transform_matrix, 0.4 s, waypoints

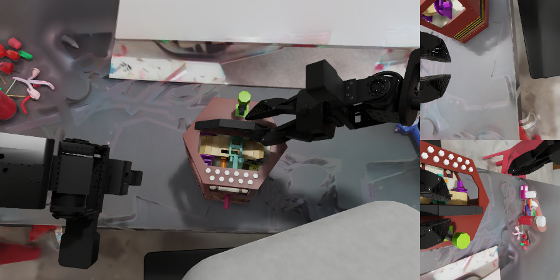R 394 -35 252, 12 76 -64, 99 -16 0, 28. L 310 214 224, 20 -5 -98, 17 99 -1, 18. Camera 151 56 914, 31 -2 -95, -5 -100 0
right matrix: 0.104 0.987 0.121 0.394 0.632 -0.159 0.759 -0.035 0.768 -0.002 -0.640 0.252; gripper: 0.028
left matrix: -0.965 0.172 0.200 0.310 0.166 0.985 -0.046 0.214 -0.205 -0.011 -0.979 0.224; gripper: 0.018

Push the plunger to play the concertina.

right matrix: 0.102 0.987 0.122 0.397 0.630 -0.159 0.760 -0.029 0.770 0.000 -0.638 0.248; gripper: 0.029
